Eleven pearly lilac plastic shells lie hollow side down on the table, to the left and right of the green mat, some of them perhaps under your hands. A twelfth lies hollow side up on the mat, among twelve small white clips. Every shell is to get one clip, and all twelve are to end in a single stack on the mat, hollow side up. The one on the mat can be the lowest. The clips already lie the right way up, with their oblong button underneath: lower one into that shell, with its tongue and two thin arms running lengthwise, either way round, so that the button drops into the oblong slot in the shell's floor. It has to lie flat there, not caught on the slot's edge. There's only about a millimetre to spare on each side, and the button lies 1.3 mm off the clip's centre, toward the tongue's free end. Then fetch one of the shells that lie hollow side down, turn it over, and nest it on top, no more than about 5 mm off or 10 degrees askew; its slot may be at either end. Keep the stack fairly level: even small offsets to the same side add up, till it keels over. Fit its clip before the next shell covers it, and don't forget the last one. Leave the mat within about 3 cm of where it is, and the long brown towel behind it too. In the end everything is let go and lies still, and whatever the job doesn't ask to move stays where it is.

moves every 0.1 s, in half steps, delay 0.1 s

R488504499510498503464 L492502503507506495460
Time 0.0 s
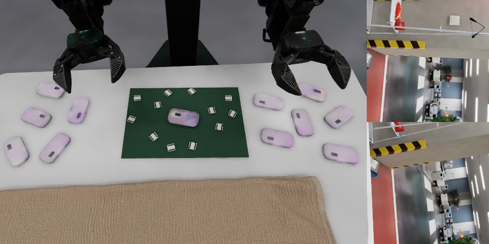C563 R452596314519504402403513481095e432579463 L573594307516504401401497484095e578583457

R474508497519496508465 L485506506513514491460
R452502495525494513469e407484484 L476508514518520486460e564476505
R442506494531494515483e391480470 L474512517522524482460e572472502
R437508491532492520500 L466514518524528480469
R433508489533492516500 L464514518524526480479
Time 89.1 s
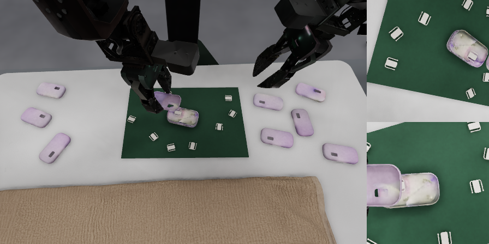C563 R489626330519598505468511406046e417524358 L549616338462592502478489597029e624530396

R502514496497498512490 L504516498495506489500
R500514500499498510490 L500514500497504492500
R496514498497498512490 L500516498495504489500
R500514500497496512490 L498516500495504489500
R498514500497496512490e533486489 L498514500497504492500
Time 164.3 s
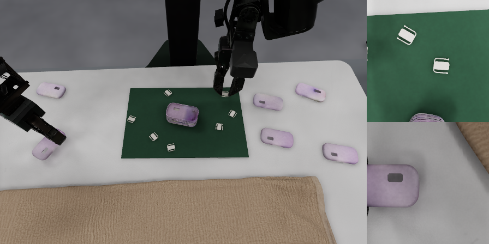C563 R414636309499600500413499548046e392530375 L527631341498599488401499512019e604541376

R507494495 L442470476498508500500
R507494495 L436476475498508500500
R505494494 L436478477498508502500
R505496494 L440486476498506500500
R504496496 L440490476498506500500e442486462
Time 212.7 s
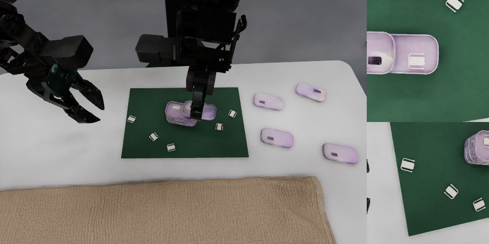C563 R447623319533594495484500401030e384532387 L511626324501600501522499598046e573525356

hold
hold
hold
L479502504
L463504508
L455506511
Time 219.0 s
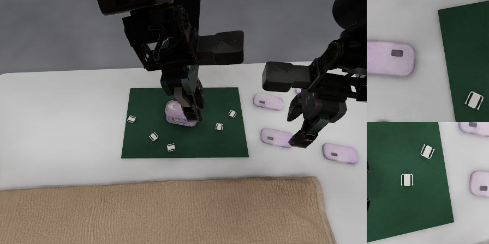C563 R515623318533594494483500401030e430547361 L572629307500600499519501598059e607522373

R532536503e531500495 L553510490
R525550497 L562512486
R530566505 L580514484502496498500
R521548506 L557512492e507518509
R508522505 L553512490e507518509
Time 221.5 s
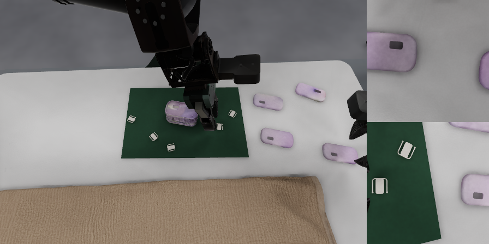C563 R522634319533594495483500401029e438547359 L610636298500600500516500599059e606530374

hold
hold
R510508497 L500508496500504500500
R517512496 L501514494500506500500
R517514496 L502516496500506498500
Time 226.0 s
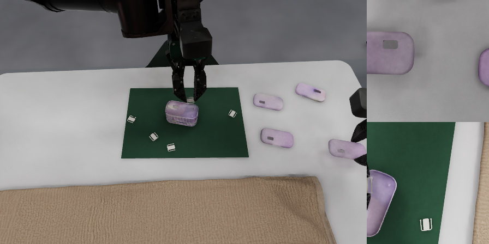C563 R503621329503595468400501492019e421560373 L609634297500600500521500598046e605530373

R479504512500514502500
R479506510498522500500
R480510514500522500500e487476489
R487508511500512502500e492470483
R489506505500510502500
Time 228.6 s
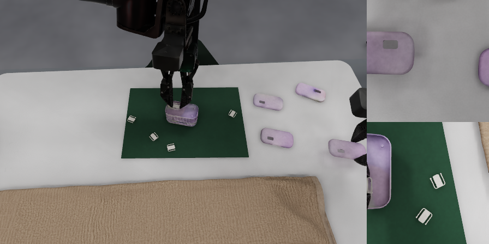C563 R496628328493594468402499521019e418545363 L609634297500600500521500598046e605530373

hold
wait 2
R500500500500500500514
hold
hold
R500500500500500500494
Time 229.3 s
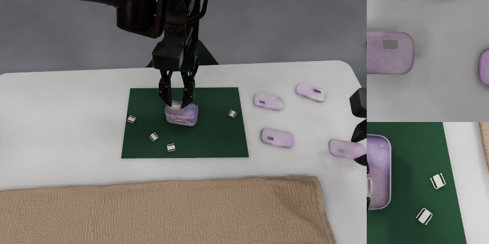C563 R496628328493594468402500521031e418544363 L609634297500600500521500598046e605530373

R500500500500500500491
R500500500500500500492
hold
hold
hold
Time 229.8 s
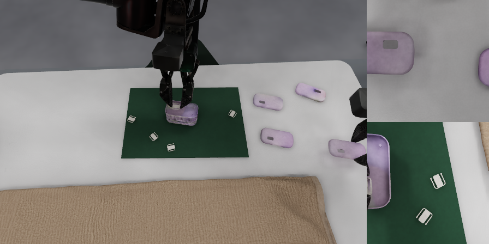C563 R496628328493594468402500521022e418544363 L609634297500600500521500598046e605530373

hold
R500492500
R502484500
R502474498517502496500
R504466498531502491500e496448479
R508458481533506489540e503440476
R510460479533504491540
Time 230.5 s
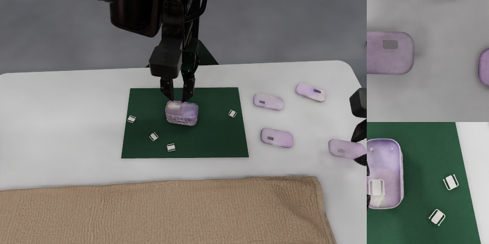C563 R497623331497599488402500522030e418539361 L609634297500600500521500598046e605530373

R508478483517502496531
R504490482502502498513
hold
hold
hold
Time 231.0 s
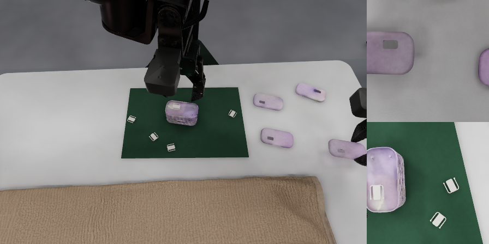C563 R498620329499600496403500523061e418535359 L609634297500600500521500598046e605530373

hold
R500494500495496493500 L494484503503496506490
R500488500492490485500 L487466509508492515490
R498482502488486479500 L470454513510488523490
R498478502484484476500 L458452518509486527490
R495482506488488483500 L462464516508490521490
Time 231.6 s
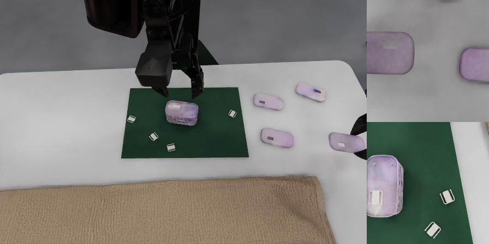C563 R499617328514598488402516513061e411534363 L604627301486599508514494599046e607529374

R495484508490490483500 L458468518508492519490
R497480506488488479500 L445468524510490521490
R493480505490488481500 L445468524508490521490
R493480507490486483500 L443470526508490521490
R495478508488486481500 L440470532510490523490
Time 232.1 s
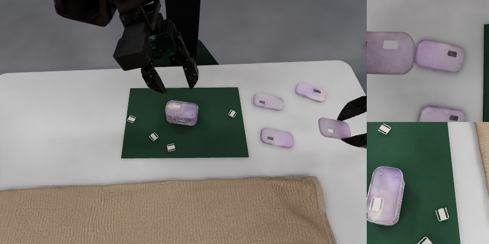C563 R499612329532593481406533500061e399532370 L592620307468594513506488599046e612526378

R491482509488488481500 L445472528510492521490
R491482511488488481500 L443474528510492521490
R491482511488488481500 L437474529510490523490
R491484509488488483500 L442476530510490521490
R491484511488488481500 L444480532510490521490
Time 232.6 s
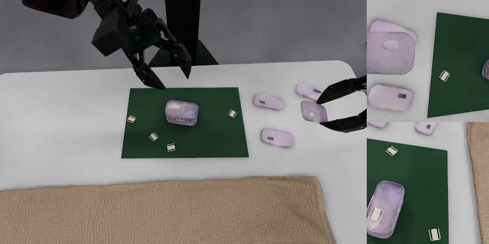C563 R497607331551583475414548485061e389530379 L577613315449584518501479598046e616525383

R492482515488486479500 L438480534510490523490e517514526
R489486513490488483500 L442482532510490521490e516516524
R491486513490488483500 L438480532510490523490
R492482515488488481500 L436480533510490523490
R488486515490488483500 L444484532510490521490
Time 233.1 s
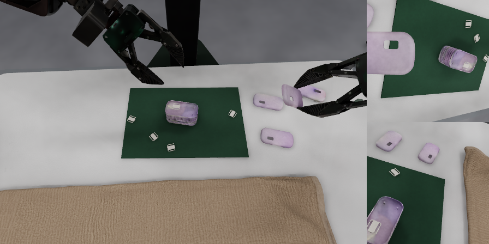C563 R496602334568569474427561469061e382528388 L562608323432571519496471596046e620527388

R490488515490488481500 L442484532512490521490
R490486515488488479500 L438484534512490521490
R489490513490490483500 L442486532510490521490
R490492515490488483500 L442486532510490521490
R492488517488488481500 L440486534512490521490
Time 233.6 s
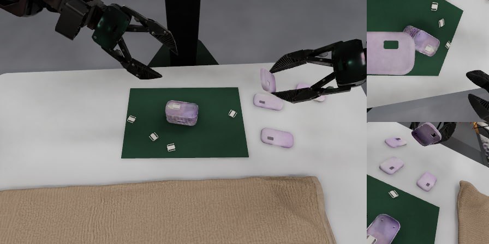C563 R495597337582552477444569454061e378528396 L548603330418555518494461592046e622529393

R488494515490490483500 L442486534512492521490
R492494517490488481500 L442486534512490521490
R492490515488488481500 L438486534512488523490
R490494515490490483500 L440486532510492521490
R496494516490490483500 L440488532510492521490
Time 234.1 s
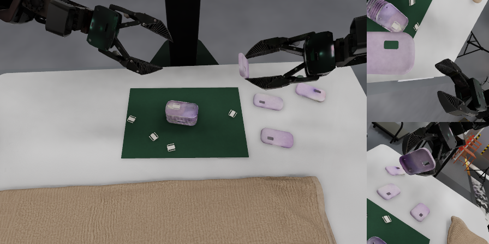C563 R494593341592534482462571441061e376529400 L533599338408537515494451587046e624532396

R502494516490488481500 L436486531512490523490e500528518
R504496517490488481500 L442490532512490521490e500528518
R508498515490488481500 L440488530512490521490
R513500513490488481500 L439488528510490521490
R513500511490490483500 L441490528510490519490
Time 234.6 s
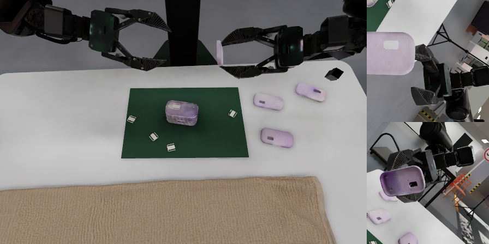C563 R497590345599513491485569429061e378533399 L516595344402516507496442582046e623538399

R507504507495494491500 L461496522509494513490
R508504505497494494500 L468498517507496511490
R510502503495494491500 L467496509505496511490
R510504501495494491500e511526495 L466498513505496511490
R506504503495496493500e508522497 L473500509505496509490
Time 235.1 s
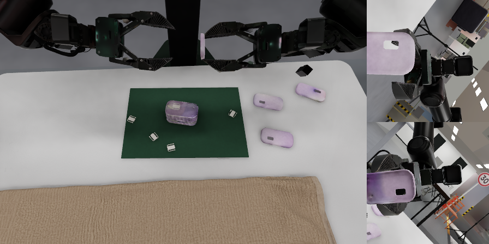C563 R499590346600506496493567426061e380537396 L509594347400507504498439579046e622541399

R504500498497498494500 L477500510505498507490
R504502500496496496500 L481498506503498506490
R506504503496496496500 L483498504503496506490
R506502501 L483500506503496506490
R504504502498498496500 L481500508503498506490
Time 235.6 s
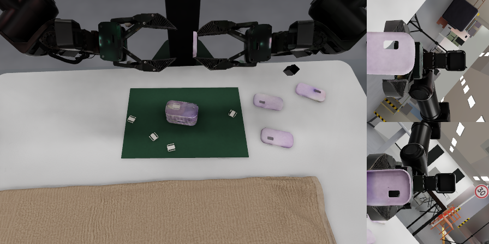C563 R500589346600501499498565424061e382540395 L505593348400502501500437577046e621544399

R502502502 L485500506
R502504502 L492500503
hold
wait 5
R508500499
R516498498
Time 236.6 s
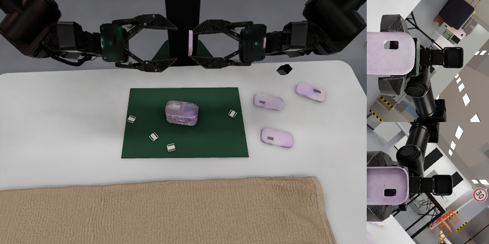C563 R501590346600500499499564423061e383541394 L503593349400500501501436577046e620545399

R519496496
R517494496
R515494496
R510494497
R510494499
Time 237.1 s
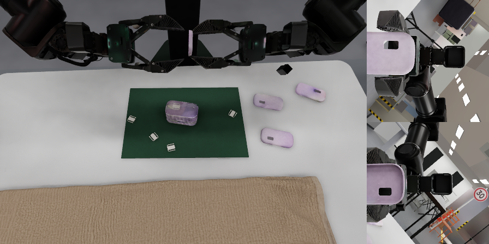C563 R505590346600500499499564423061e384542393 L503593349400500501501436577046e620545399

R514496499
R510496499
R504496498
R500496498500500498478
R500496498500500498478
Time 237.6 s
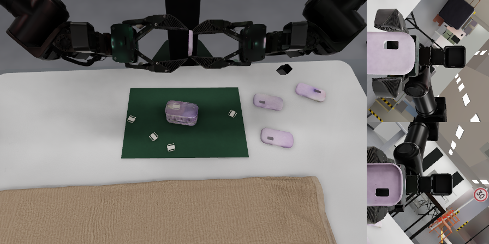C563 R506589346600500500500564423057e385543392 L503593349400500501501436577046e620545399

R500498498500500498482
R500498498500500500492
R500498498500500500493
R500498500500500500493
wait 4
L500502500500500500514
L500502500500500500514
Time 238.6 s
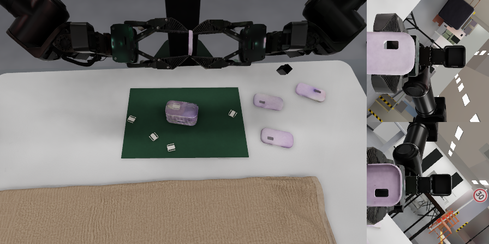C563 R506589346600499499500565424046e385543392 L503593349400500501501436577047e620545399

L500502500500500500512
L502500498500500500506
hold
hold
hold
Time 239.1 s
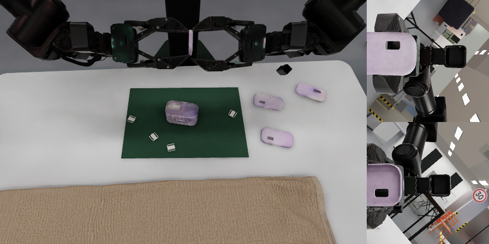C563 R506589346600499499500564424046e384541392 L503593349400500501501436577060e621544399

hold
R492502499497498510490 L512500499497504492500
R486504499496496518490 L524502501492508483500
R476504495491492527490 L541500494486510476500
R473506493490490533490 L549500493483514472500
R472508483488490535490 L559502490481514468500
R472512481488490535490 L562504488481514468500
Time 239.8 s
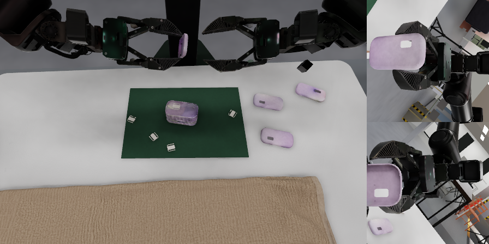C563 R501592345597524506490559420046e382534391 L513596350403523511496444583060e624537400

R476516479488490537490 L562508486483514470500
R478520478488490537490 L560510486483516470500
R484520478488490535490 L562514486483516468500
R486522478488490535490 L560516484483514468500
R488524479490490535490 L558518484483514470500
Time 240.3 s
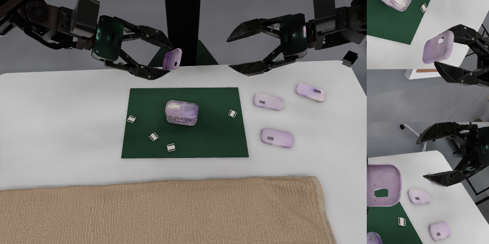C563 R494599340583555510479546414046e384528385 L529602348416551518494458590060e626530400

R490524477490490535490 L556520486483516470500
R491528475488490537490e535496455 L556524488483516470500
R490530477488490537490e539498454 L554526488483514470500
R496528477490490535490 L553530490483514468500
R494530477490490535490 L553532490483516468500e498502498
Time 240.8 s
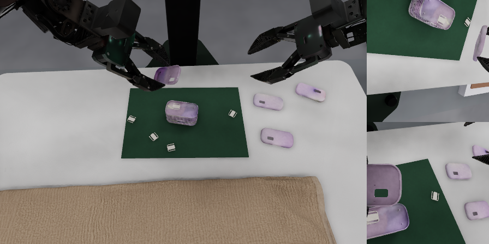C563 R491607335559580510474530408046e393525374 L544609344437575519497473596060e626527399

R494532479490490535490 L549532489485516468500e496506496
R492534481490490537490 L543534489485516470500
R494534483490490537490 L541538490485516470500
R496534483492488537490 L543540493485516470500
R495536487492490537490 L541542492485516470500
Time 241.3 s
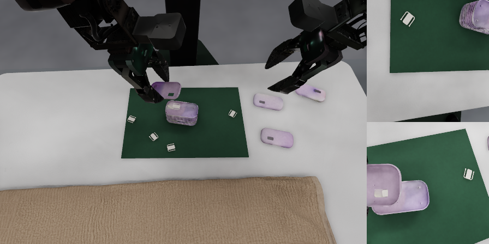C563 R489616331530595507476514404046e408523362 L558619341464592514505487599060e625527398

R496538485490490537490 L539544492487516470500
R498524496496494522490 L520526498494510483500
R500520496496494518490 L514524499494508485500
R493524493493496523490 L521530492490510481500
R500526500493494523490 L516532498492510481500
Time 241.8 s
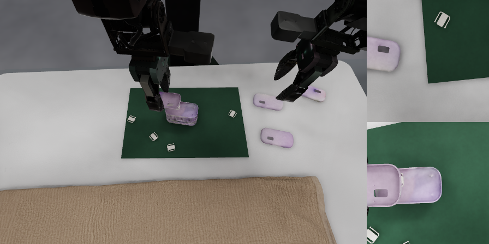C563 R488622328506600501480502402046e423522355 L566628339484598507513495599060e624528395

R500516504499496512490e541478488 L510518499495506489500
R500508502e521466492 L504516498495506491500
R489500489 L504518496493506489500
R494500495 L502518500495506489500
L502516502497504492500
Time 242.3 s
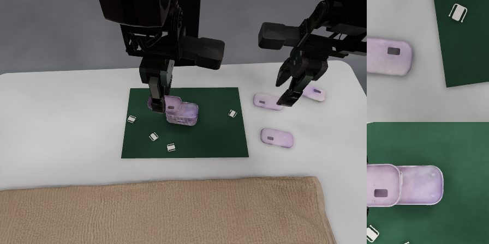C563 R488624328501600500481500402046e430519353 L568632338494600503518498598060e622530392

Re508482497 L502516500497504494500
Re510478497 L502516502497504494500
R494500495 L504516502497504494500
L500512502498504496500
L500508504
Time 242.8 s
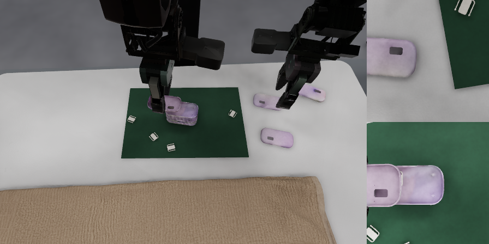C563 R488625329501600500482500402046e431517353 L569636338500600500521500598060e621531391

hold
hold
hold
hold
hold
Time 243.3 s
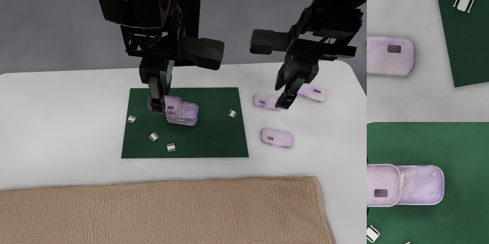C563 R488625328501600500481500402046e432517353 L569636338500600500521500598060e620531390

hold
R523502496
R539504492
R543506495
R531506495
R525504497
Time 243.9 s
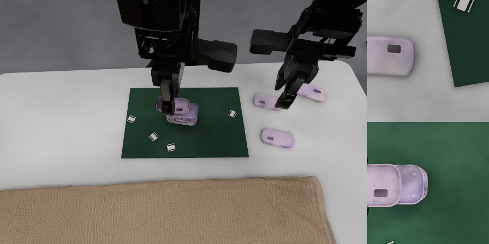C563 R495625327501600500481500402046e438518352 L569636338500600500521500598060e620531390

R521502496
R518502498498500502490
R514502498
R514502501
R506508499
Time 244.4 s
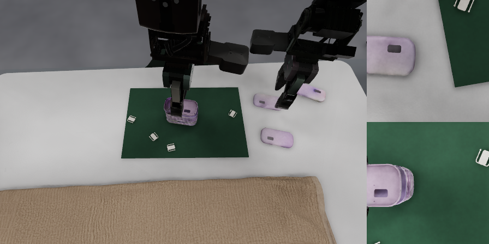C563 R499626326500600499481499402046e443519351 L569636338500600500521500598060e620531390

R502514500e506498501
R500510500e504496500
R496504500
hold
hold
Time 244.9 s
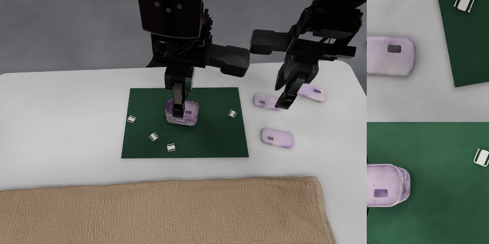C563 R499628326500600499481499402046e444519351 L569636338500600500521500598060e620531390

hold
R500500500500500500514
R500500500500500500514
R500500500500500500512
R500500500500500500505
hold
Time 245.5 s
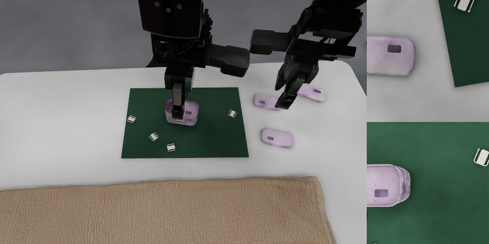C563 R499628326500600499481499402059e444519351 L569636338500600500521500598060e620531390

hold
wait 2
R500490500
R500482500
R500478500500510498500
R500480500498520498500
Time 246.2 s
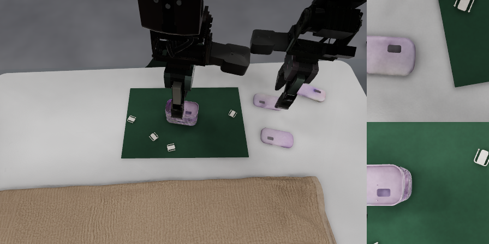C563 R499625327500600499479499402059e443518351 L569636338500600500521500598060e620531390

R492480499498530498470
R488478501498536498470
R478482500498540498476
R472486501498540498490e457492503
R466492498498540498500e451490507
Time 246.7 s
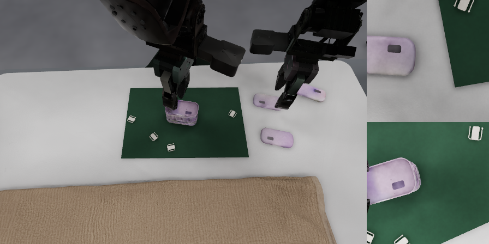C563 R496621327501600497449498414030e436520352 L569636338500600500521500598060e620531390

R460496498496538500500
R462502502496538498500
R463504506498538498500
R463506508498538498500
R465508506498538498500
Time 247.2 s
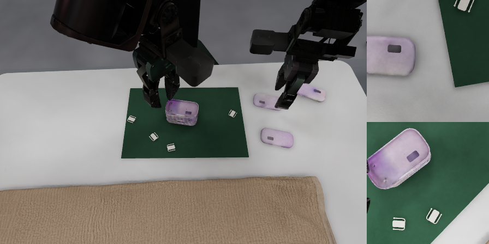C563 R486620326501600493422496437029e422520355 L569636338500600500521500598060e620531390

R467510509498538498500
R467510509498538498500
R467512511500538498500
R467514511500538498500
R469516509498538498500
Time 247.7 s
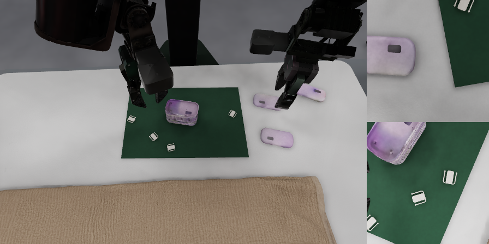C563 R477623327499599490404496472029e409524362 L569636338500600500521500598060e620531390

R471516511498538498500e456530532
R473516509498538498500e461532530
R477518510498540496500
R477520510498540496500
R477520510498538496500
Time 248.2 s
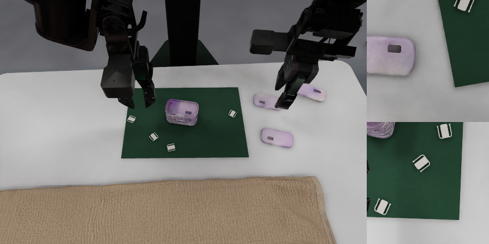C563 R470627327497599488400497504029e401530367 L569636338500600500521500598060e620531390

R487512509500520498500
R491512507500518498500
R492514503498524498500
R487518507500524500500
R493510505500512500500
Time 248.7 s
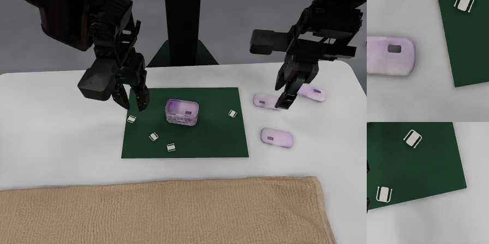C563 R466631328495599488403498526029e398533371 L569636338500600500521500598060e620531390

R498506504498510498500
R496508502498514498500
R496512504500516498500
R496514502498518498500
R496510504498514500500
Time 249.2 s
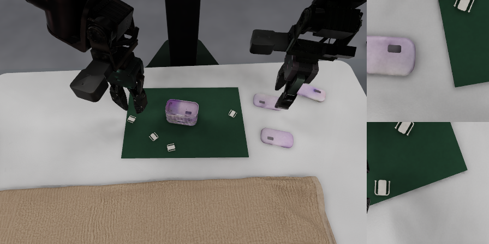C563 R465633328495599487407500538029e397535373 L569636338500600500521500598060e620531390

R500506504500506500500
hold
hold
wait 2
R499506492 L500506500500502500500
R495512487 L502512500500504500500
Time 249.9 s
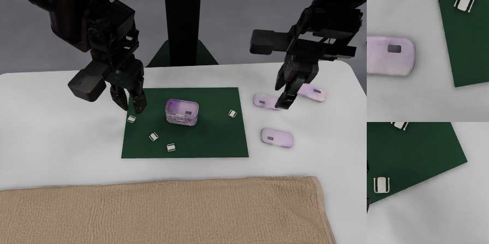C563 R464634328494599487408500540029e397536373 L569636338500600500521500598060e620531390

R491514487 L502516502500504500500
R493512489 L502514502500504500500
R495510493500498500500 L500510502
R498512498 L498510500
R498514502 L498514500
